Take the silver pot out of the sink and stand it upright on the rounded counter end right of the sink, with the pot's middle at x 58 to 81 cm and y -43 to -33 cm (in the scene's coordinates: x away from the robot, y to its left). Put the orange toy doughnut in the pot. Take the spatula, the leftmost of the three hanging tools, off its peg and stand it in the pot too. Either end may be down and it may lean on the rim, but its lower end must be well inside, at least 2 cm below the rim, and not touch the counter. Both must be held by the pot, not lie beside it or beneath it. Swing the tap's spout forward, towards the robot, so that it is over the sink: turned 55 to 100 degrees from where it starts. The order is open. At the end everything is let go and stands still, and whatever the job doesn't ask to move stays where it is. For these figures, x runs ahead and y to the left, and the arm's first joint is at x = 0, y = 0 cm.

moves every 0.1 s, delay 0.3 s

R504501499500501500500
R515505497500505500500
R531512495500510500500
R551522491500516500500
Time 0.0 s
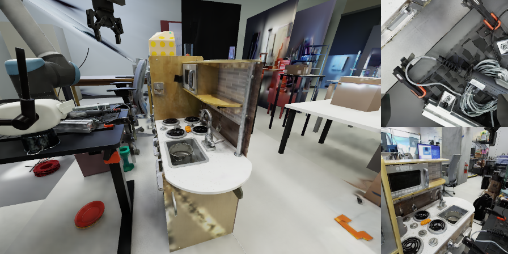C523 R412482434498600500455499411085

R571534487500523500500
R589548484500529500500
R603564480500534500500
R583555484500528500500
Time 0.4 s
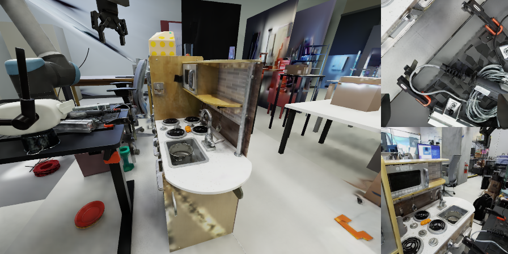C523 R417484434498600500450499413085

R588568482500531500500
R591583481500534500500
R572569485500528500500
R577586483500532500500
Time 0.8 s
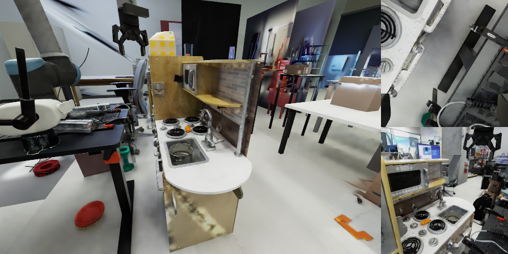C523 R441497429499600500429499429085

R578602482500535500500
R561585485500528500500
R562601484500532500500
R558613485500533500500
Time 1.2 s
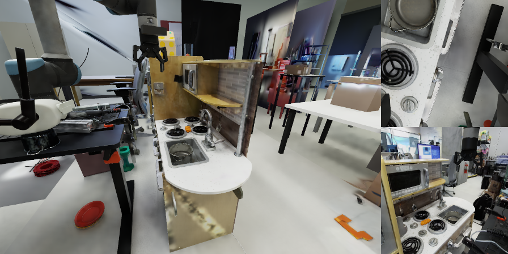C523 R460514425499600500414499450085

R544592488500527500500
R541603488500529500500
R535607489500529500500
R531612489500530500500
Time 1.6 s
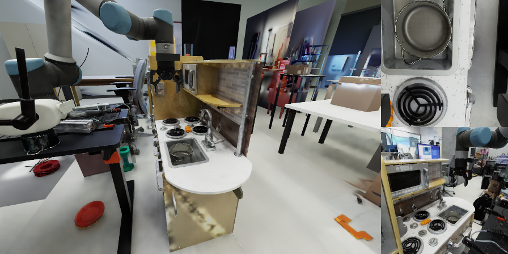C523 R476538422499600500403499474085

R524609491500529500500
R517596492500525500500
R510573495500519500500
R505549497500512500500
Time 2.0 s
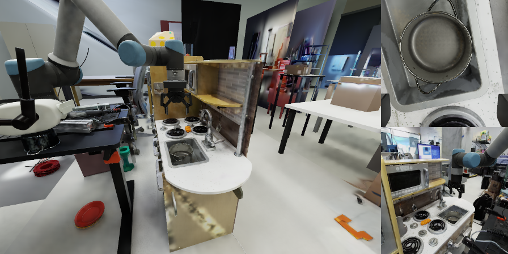C523 R485559419500600500400500495085

R502529498500507500500
R500516499500503501500
R499509499
R499505499
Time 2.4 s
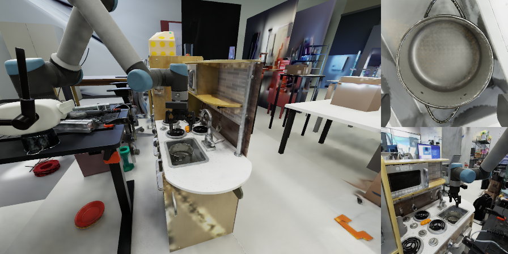C523 R489581418500600500401500515085

R499503499
R499502499
hold
hold
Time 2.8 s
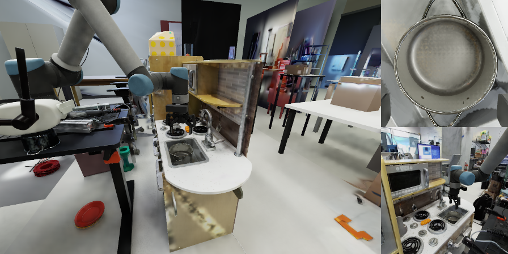C523 R489584417500600500401500517085

hold
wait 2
R503503498500502500460
R507507496500505501460
R510511494501507501460
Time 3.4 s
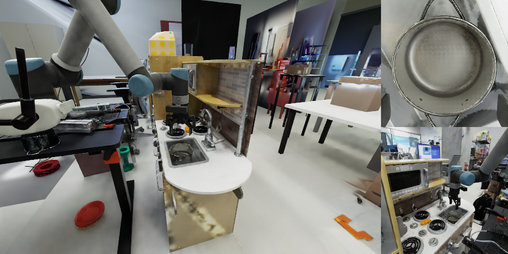C523 R489585417499600500401499517085

R512515492501508502490
R513517491501509502460
R511514493501507502469
R511514493501507502479
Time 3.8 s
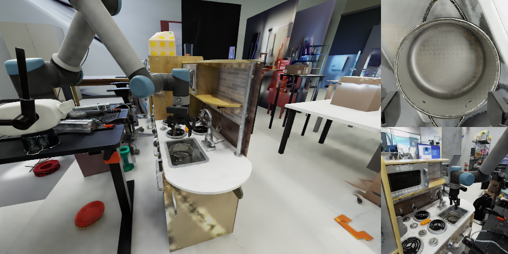C523 R490585417499600500402499519069

R511514493501508502479
R512516492501508502493
R513517491501509502500
R514518491501509502500
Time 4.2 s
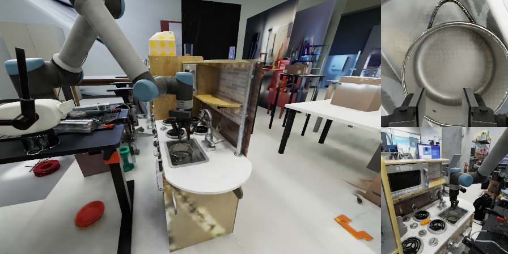C523 R493589414497600501404497526027

R511514493501507502500
R511514493501508502500
R511515493501508502500
R512516492501509502500
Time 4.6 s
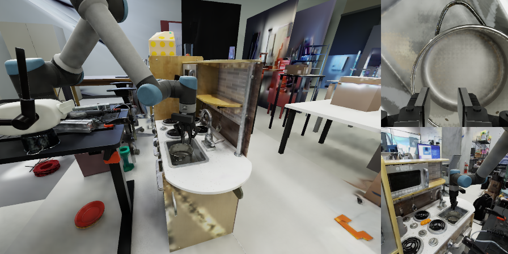C523 R496593413496600502405495532024

R513517491501509503500
R514518491501509503500
R511514493501507502500
R508516496500505501500
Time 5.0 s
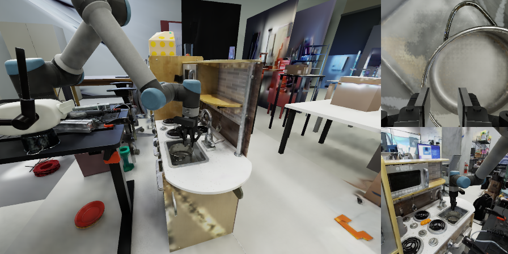C523 R499596410494600503408493539024

R504518498500503501500
R501521500
R500524500
R499525501
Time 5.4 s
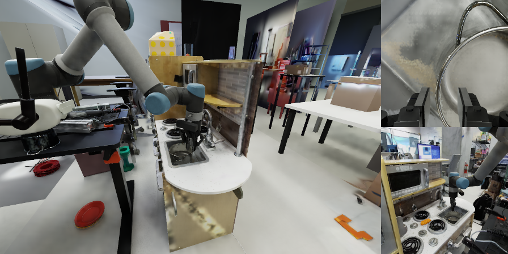C523 R502600409492600504411491544024

R499525501
R499525501
R499521501
R499517501
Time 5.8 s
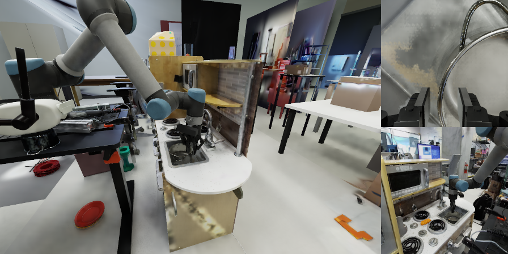C523 R502605408492600504411491545024

R500511501
R500507501
R500504501500500500476
R500502501500500500476
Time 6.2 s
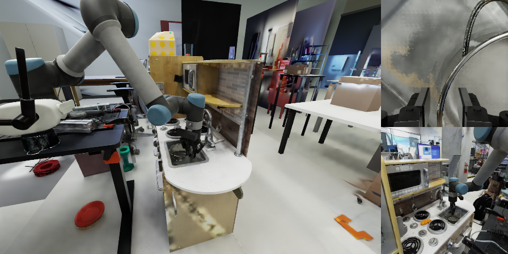C523 R501610409492600504411491545024

R500502501500500500476
hold
R501501501500500499491
R501500501500500500494
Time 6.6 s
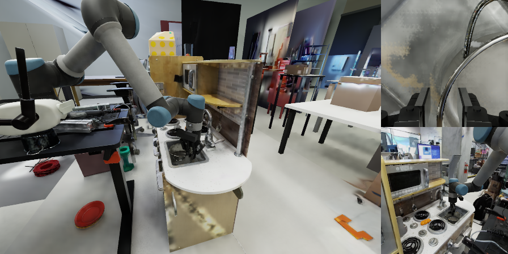C523 R501611409492600504411491545016

R500500501500500500494
R499500501500500500494
hold
hold
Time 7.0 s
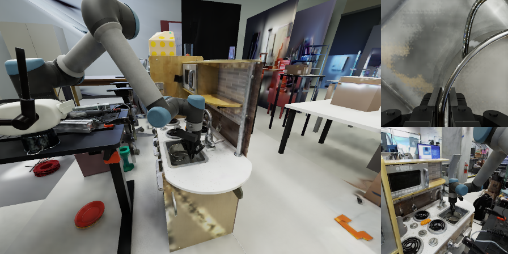C523 R502612409492600504411491545006

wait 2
R499476500
R499452500
R499434500
R499422500
R499433500
R499447500
R500464500
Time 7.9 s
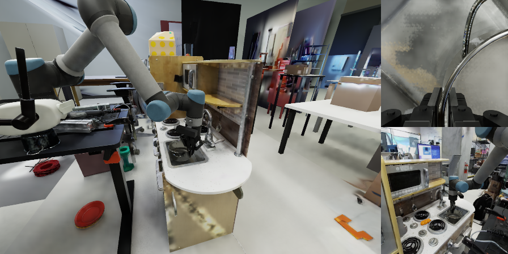C523 R501604409492600504411491545006

R500476500
R501484499
R501489499
R501491499
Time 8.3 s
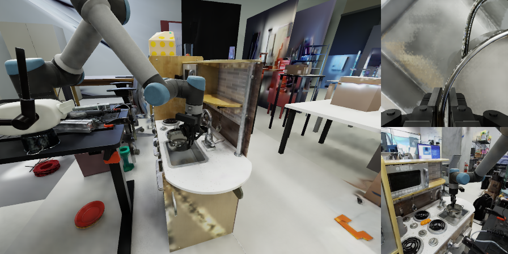C523 R501591409491600504411491545006

R501493499
R501493499
R501494499
R501496500
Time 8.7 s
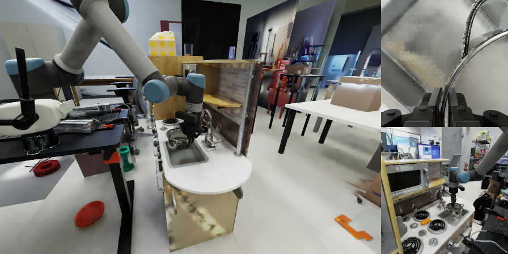C523 R501590409491600504411491545006

R500497500
hold
hold
hold
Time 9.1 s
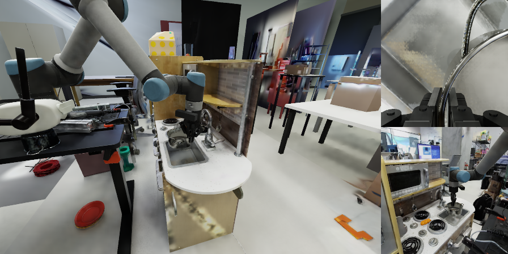C523 R501588409492600504411491545006

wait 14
R506502488500502500494
R520502458500508500494
R537502416500516500494
R548502374500523500494
R540501389500520500494
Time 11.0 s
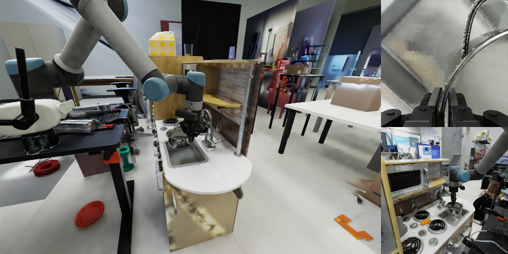C523 R501588408492600504411491546006

R537500371500523500494
R528500371500523500494
R519500399500518500494
R513500415500515500494
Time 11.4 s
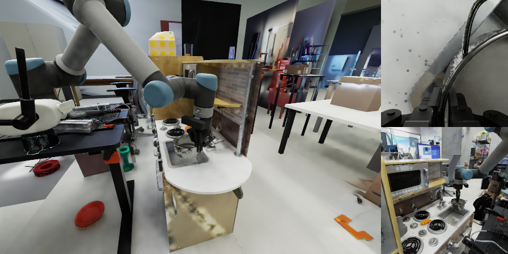C523 R511589385493600505419491558006

R507500446500509500494
R503500467500506500494
R501499482500503500494
R501499491
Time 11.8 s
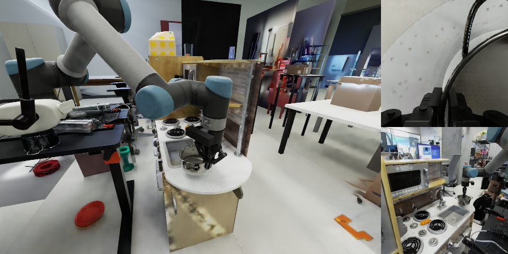C523 R517589359494600506429491570006

R500499496
hold
hold
hold
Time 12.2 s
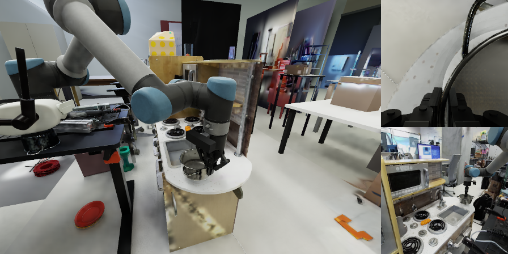C523 R517589353494600506432491573006

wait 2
R500506500
R500512500
R500518500
R501520500
R501517500
R501514500
